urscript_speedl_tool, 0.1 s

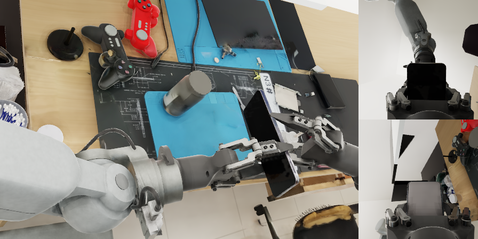R 395 404 244, -90 31 31, 31 95 -7, 77. L 405 395 191, 93 -28 24, 31 95 -10, 77. Camera 716, 45 78 43, 87 -50 0

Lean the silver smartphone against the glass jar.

speedl(in_tool([0.000, 0.000, 0.000, 0.00, 0.00, 0.00]), a=5) # right
rq_move(139) # right
speedl(in_tool([0.000, 0.000, 0.000, 0.00, 0.00, 0.00]), a=5) # left
rq_move(152) # left
